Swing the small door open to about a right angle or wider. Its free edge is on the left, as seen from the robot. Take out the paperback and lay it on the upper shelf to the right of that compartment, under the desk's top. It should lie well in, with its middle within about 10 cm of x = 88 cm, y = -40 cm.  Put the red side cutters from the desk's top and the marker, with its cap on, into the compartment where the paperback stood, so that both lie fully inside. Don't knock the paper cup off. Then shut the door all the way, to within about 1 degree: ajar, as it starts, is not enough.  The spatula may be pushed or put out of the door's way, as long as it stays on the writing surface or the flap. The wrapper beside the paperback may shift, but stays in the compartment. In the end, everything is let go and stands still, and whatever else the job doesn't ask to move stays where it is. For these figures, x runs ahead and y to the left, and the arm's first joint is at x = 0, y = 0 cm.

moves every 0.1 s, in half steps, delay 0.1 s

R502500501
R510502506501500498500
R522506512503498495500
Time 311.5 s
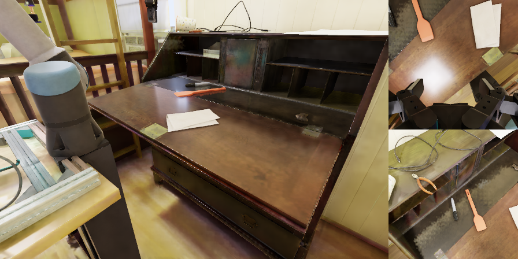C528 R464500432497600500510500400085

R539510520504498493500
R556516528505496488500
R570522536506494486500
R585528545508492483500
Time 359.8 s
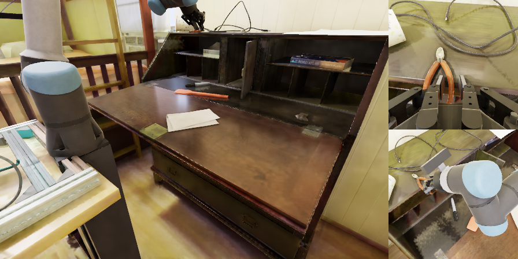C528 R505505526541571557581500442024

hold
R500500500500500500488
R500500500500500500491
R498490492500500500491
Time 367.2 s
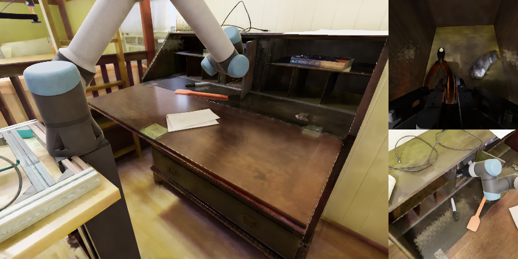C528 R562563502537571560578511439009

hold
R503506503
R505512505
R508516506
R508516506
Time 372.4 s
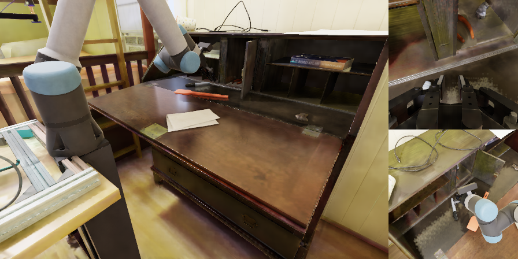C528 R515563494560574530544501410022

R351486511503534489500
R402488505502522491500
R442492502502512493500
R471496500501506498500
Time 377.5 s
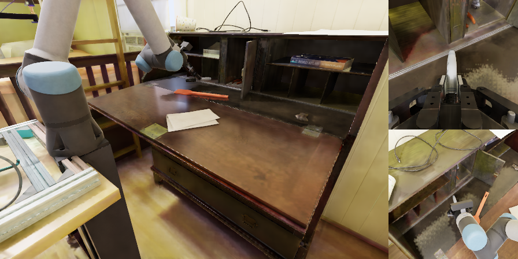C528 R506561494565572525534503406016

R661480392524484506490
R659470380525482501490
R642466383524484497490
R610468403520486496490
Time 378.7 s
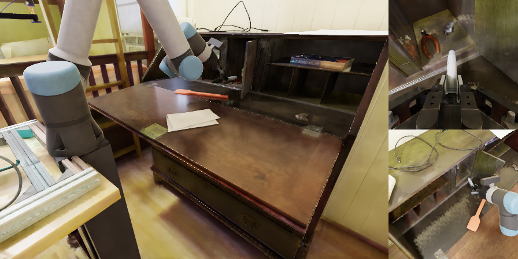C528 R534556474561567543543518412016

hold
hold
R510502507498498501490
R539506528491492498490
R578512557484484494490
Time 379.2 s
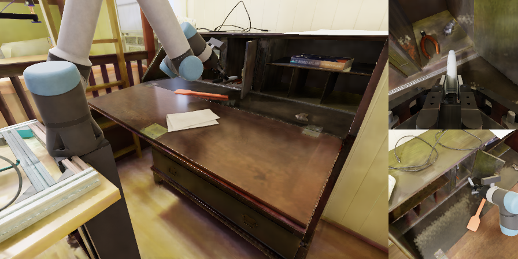C528 R535556474561567543544517412016

R621520589476474488490
R651526615469466486490
R664530632466462483490
R661532635464460483490
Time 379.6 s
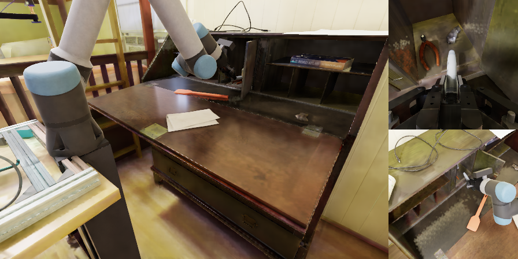C528 R549558484559568543554506416016

R642530626467464485490
R607524601473472487490
R571518569483480492490
R541512542490488494490
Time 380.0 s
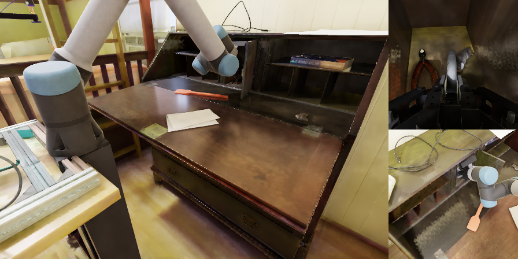C528 R566561498558570542565492424016

R520508526495494497490
R508506514
R503506510
R500504508
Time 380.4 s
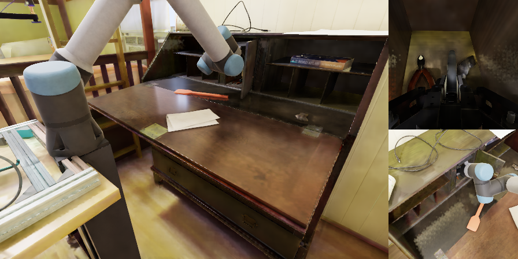C528 R568562500558570542567490426016

R500504506
R499502504
hold
hold
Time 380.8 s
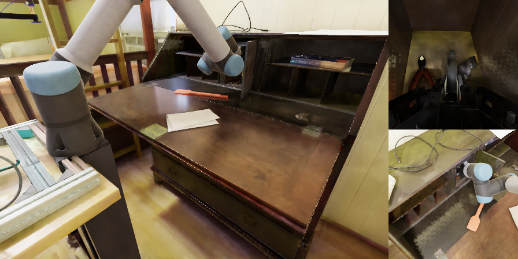C528 R568562501557570542567490426016

R502506501
R505512505
R508514506
R508514506
R508512506
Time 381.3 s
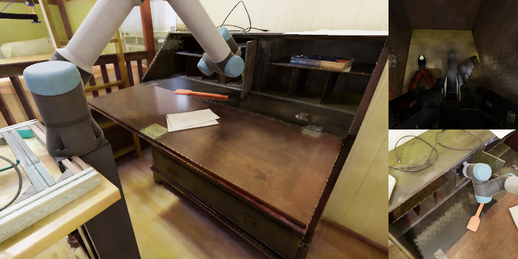C528 R569564502557570542567490426016

R505508503
R502506501
R502502501500500500514
R502500499500500500509
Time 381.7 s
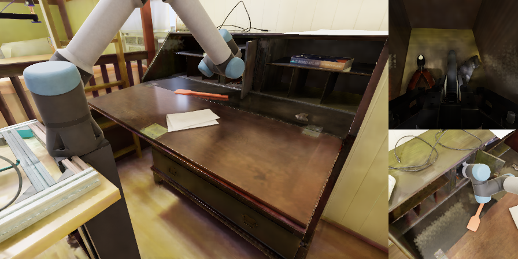C528 R569565502557570542567490426016

R502498499500500500509
R502498499500500500509
R499496496500500500506
R496492495
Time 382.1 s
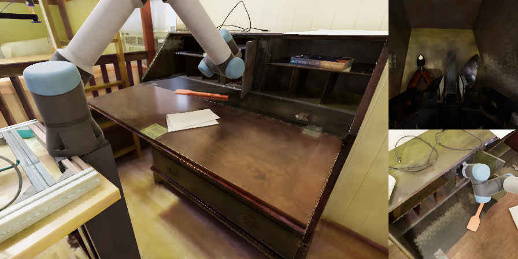C528 R569565502557570542567490426025

R493490491
R491488490
R490488488
R490488488
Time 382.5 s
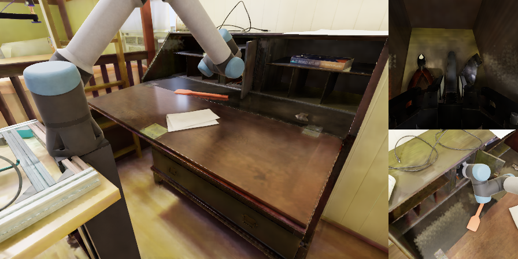C528 R568564502557571542567490426025

R490488488
R490488488501500498500
R493488490
R493488490
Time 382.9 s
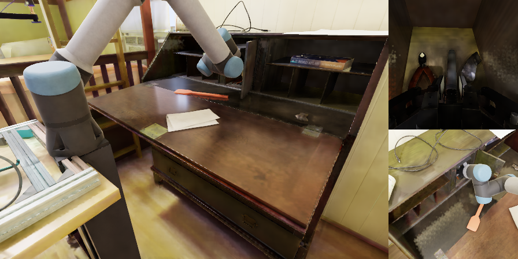C528 R567564501557571542567489426025

R493488490
R493488491
R493488491
R495488491
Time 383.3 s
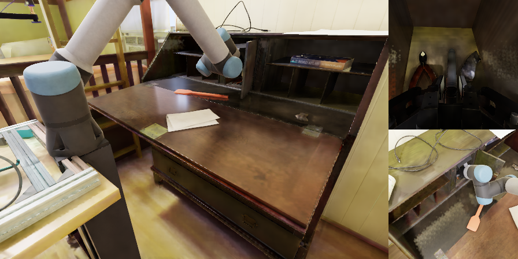C528 R567564500557570542567489426025

R495488491
R495488491
R495488489
R493488490501500498500
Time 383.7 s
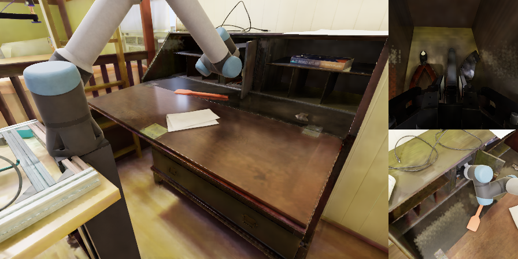C528 R566563500557570542567489426025

R493488490
R495490491
R496490493
R498490494
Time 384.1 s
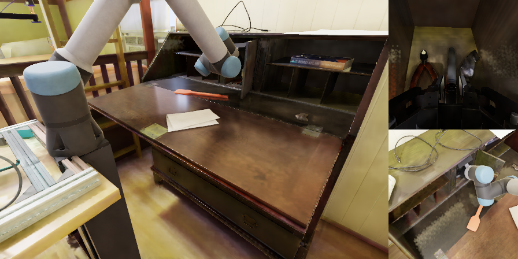C528 R565563499558570542567489426025

R499492496
R501492496
R501492496
R501494498
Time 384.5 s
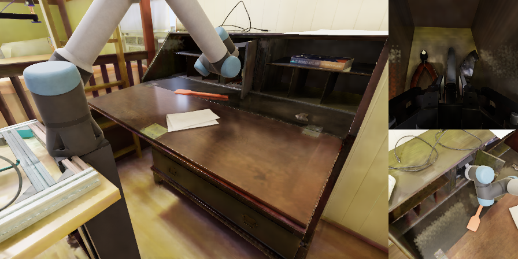C528 R565562499558569542567489426025

hold
hold
hold
hold
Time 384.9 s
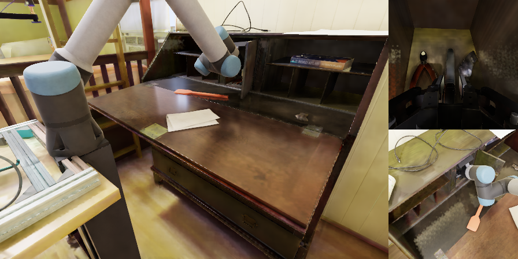C528 R565561498558569543567489426025

hold
R494504493502500501500
R478506473
R451508445506502500500
R421508412510504499500
R388508384513504501500
R355504362515504500500
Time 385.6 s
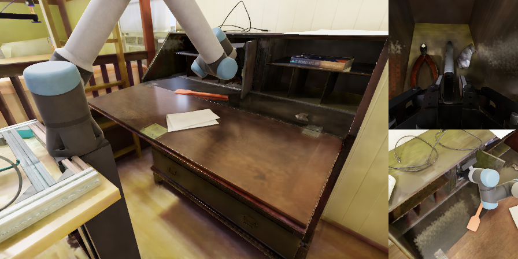C528 R559562491558568544566491426025

R329500351516506500500
R310494348516506500500
R302486357516506500500
R306482372516504498500
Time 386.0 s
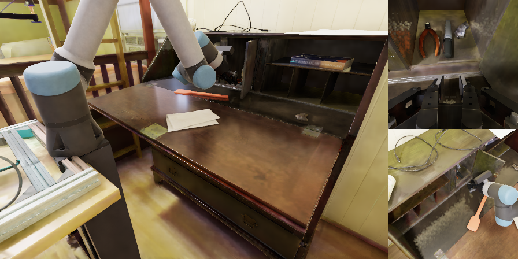C528 R539562473559565547565496424025

R329480395514504498500
R366482423510502499500
R412488452506502500500
R447492473
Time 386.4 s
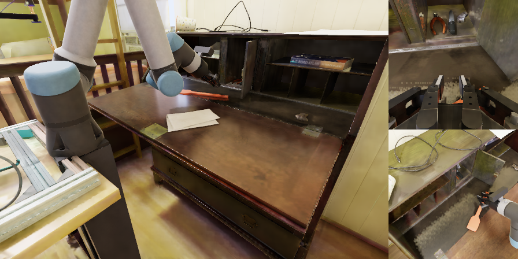C528 R519560461561562550564500423025

R473496487
R488498493
R495500497
hold
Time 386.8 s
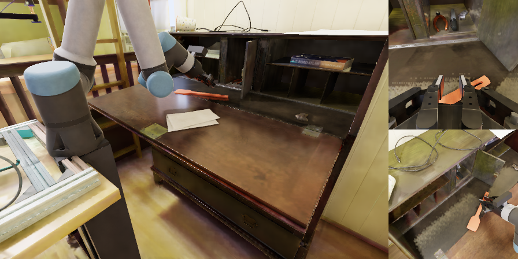C528 R516560459561562550563500423025

hold
R507500496500498500500
R531496483500492500500
R561488464500486500500
R597474439502478499500
